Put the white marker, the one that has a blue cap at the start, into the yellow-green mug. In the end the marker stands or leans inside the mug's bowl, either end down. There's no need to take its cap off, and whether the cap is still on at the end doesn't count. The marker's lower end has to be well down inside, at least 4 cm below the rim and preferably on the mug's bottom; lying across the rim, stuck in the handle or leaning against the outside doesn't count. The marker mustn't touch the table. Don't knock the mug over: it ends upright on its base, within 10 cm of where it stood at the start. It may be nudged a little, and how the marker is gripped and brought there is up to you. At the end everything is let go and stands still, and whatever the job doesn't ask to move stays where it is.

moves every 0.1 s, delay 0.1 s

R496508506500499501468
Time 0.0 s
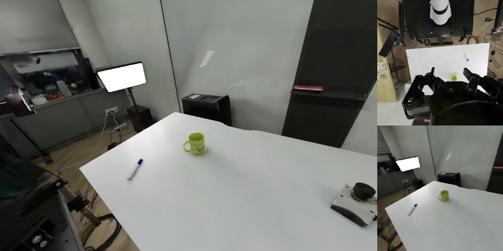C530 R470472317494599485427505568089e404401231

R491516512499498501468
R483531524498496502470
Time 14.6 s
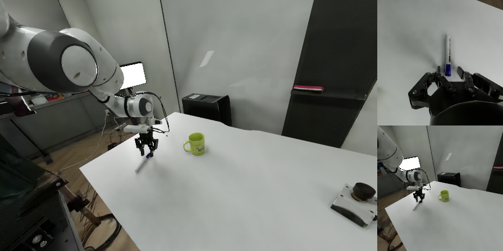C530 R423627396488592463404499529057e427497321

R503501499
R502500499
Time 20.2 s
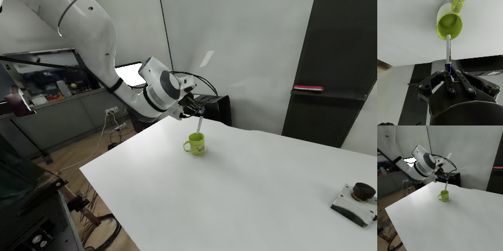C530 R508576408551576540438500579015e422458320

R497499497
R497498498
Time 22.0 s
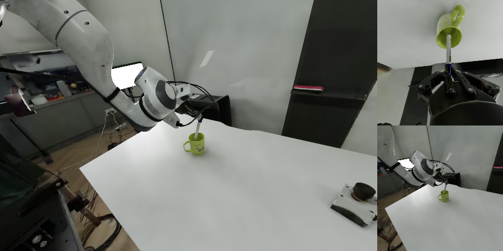C530 R503583404552576540439500579015e417464322

R499533502504499495490
R501525505503498496490
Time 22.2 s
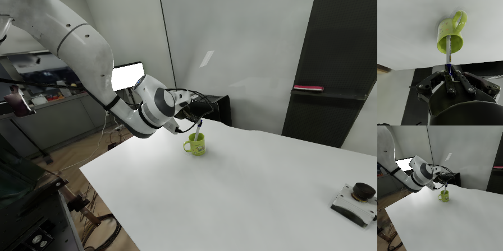C530 R502588402553575540439500579015e415468323

R501520509503498496490
R502517510503498497490
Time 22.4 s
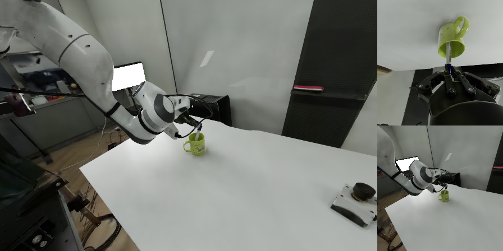C530 R502592401554574540439501579015e413472323

R503515510504498498490
R502515510503498498490
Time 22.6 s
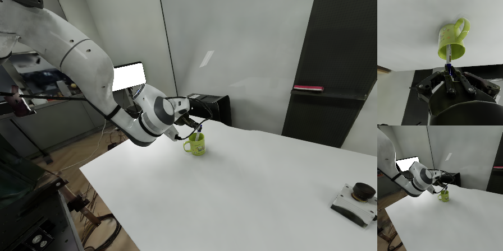C530 R501594401554574540439501579015e413474323

R502515509503498498490
R502515509503499498490
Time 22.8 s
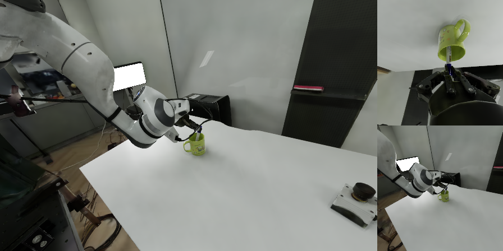C530 R501595401554574540439501579015e413475323

R501515509503499498490
R501514509503498498490
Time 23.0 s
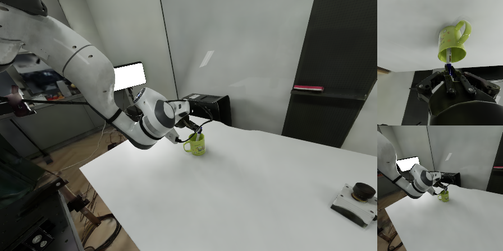C530 R501597401554574540439501579015e412477324

R501511509503498498490
R502508509503498498490
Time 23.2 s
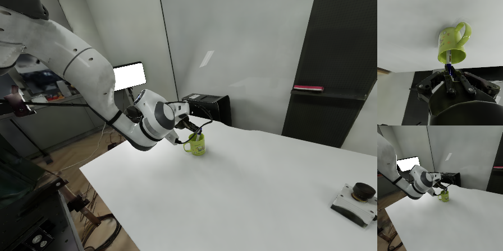C530 R501598400554574540439501579015e412478324

R503506509503498498490
R503505510503498498490
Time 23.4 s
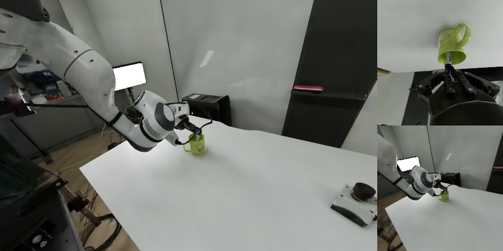C530 R501599400554574540439501579015e412479324

R503505510503499499490
R502505508
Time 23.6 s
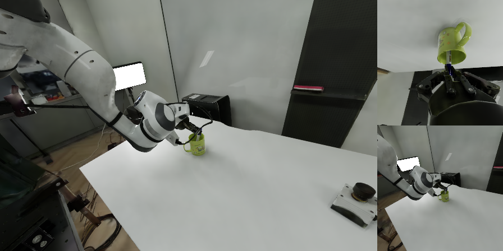C530 R501599401555573541439501579015e412479324

R501505505
R501503503
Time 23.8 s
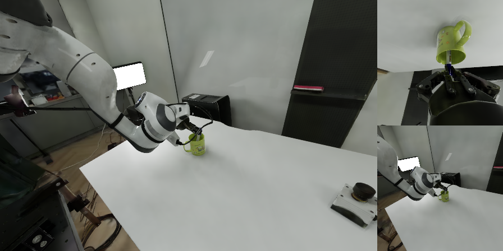C530 R501599402555572542439500579015e412481324

hold
hold
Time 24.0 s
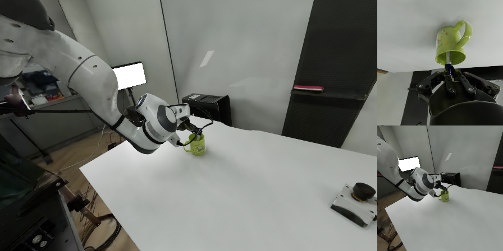C530 R501600403555572543438500579015e412482324

R500498500
R500498499
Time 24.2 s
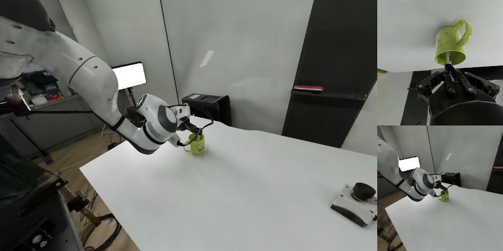C530 R501600403555572543438500579015e412483324

R500498498
R499499498
R499499498
R499499498
R499499498
R499499498
R499499498500500500534
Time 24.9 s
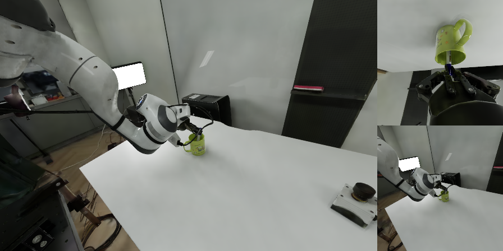C530 R502600403555572543438500579015e412483324

R499498498500500500535
R499498498500500500534
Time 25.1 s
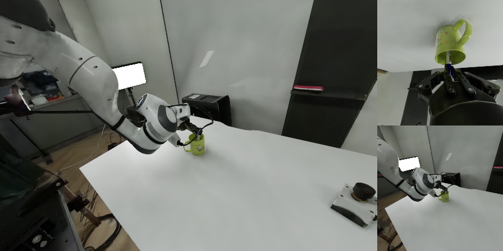C530 R502600403555572543438500579020e412483324

R499498498499500500525
R496492496499500500516
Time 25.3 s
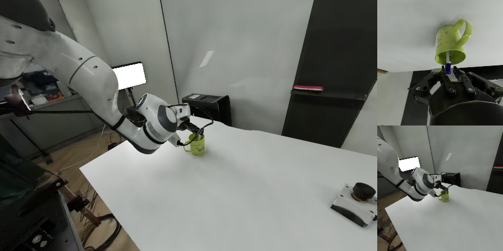C530 R502600403555571543438500579038e412483324

R494487494499500500507
R488473490
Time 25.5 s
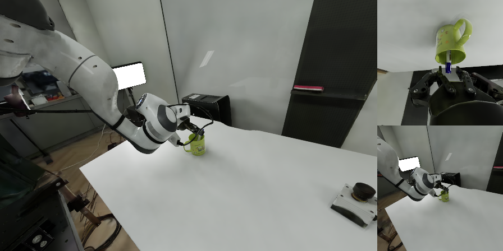C530 R501599403555572543439500579050e412482324

R484460487
R480451483
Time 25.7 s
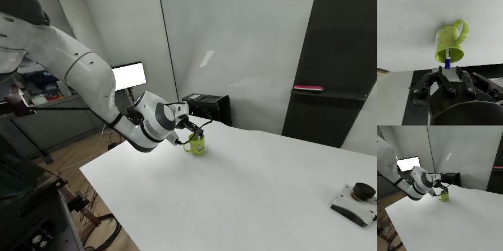C530 R500596402555571543439499579050e410479324

R478446480
R480452480
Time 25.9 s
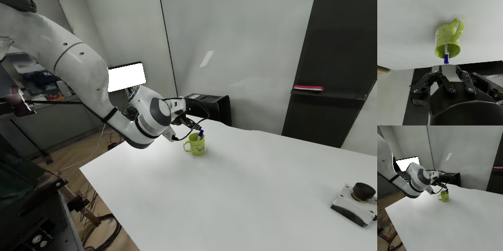C530 R498589401555571544439499579050e407473323

R482459481
R488474485
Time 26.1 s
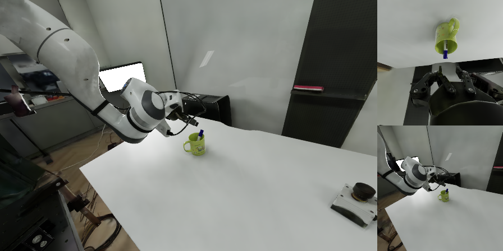C530 R495582399556571544439498580050e404466322

R494486489498498500500
R498494493498498499500
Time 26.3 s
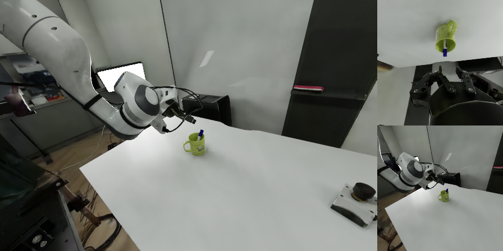C530 R493578397555571543440498580050e402461320

R501498497498497499500
R501498500498497499500
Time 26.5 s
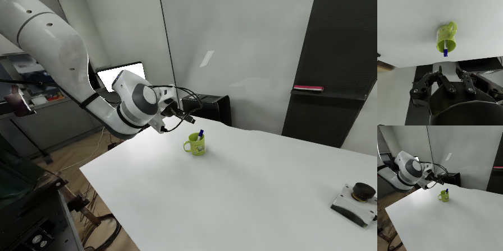C530 R492578396555572543440498580050e402460320

R501498502499497499500
R501498502
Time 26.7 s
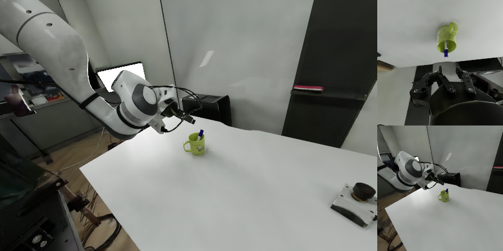C530 R492578395555572543440499580050e402460320

R501498502
R501499501
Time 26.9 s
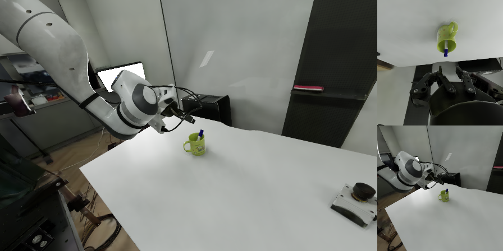C530 R492578396555571543439500579050e402460320

hold
hold
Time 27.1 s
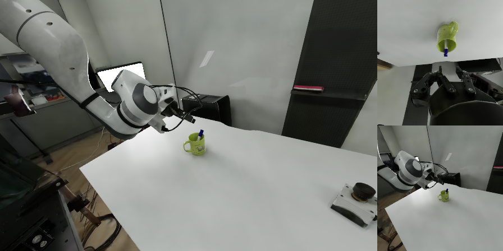C530 R492577396555571543438500579050e402460320

hold
hold
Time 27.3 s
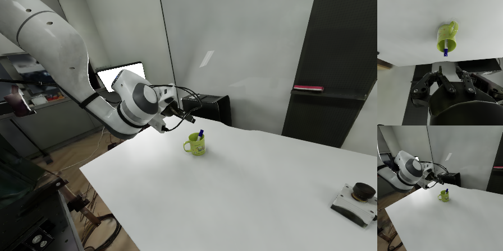C530 R492577396555571543438500578050e402460320

hold
hold
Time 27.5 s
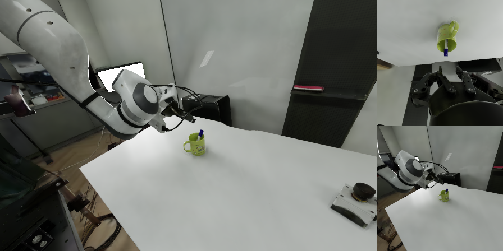C530 R493577396555571543438500578050e402459320

hold
hold
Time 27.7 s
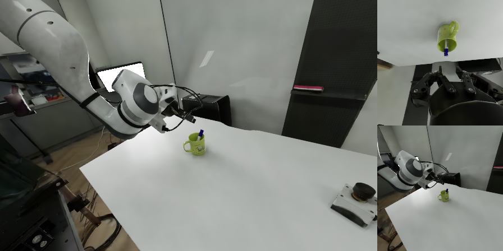C530 R493577396555571543438500578050e402459320

hold
hold
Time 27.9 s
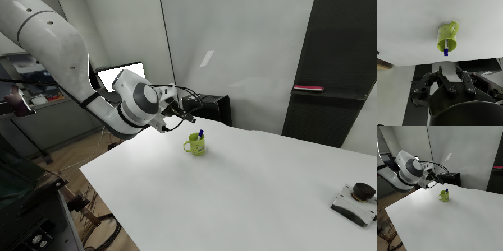C530 R493577396555571543438500578050e402459320

hold
hold
